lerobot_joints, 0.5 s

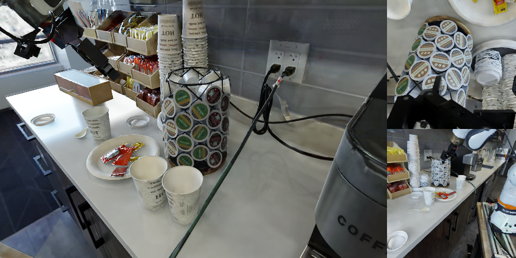R joints -24 -33 2 -157 -30 154 33, 433 -199 280, 39 -41 -83, 56 82 -14, 89. Camera 2 -615 456, 78 35 -52, 40 -92 -3
{"j1.pos": -23.8, "j2.pos": -32.7, "j3.pos": 1.5, "j4.pos": -156.8, "j5.pos": -29.5, "j6.pos": 154.1, "j7.pos": 32.6, "grip.pos": 100}

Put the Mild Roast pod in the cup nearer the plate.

{"j1.pos": -40.8, "j2.pos": -27.9, "j3.pos": 10.1, "j4.pos": -158.5, "j5.pos": -40.7, "j6.pos": 169.0, "j7.pos": 50.7, "grip.pos": 100}
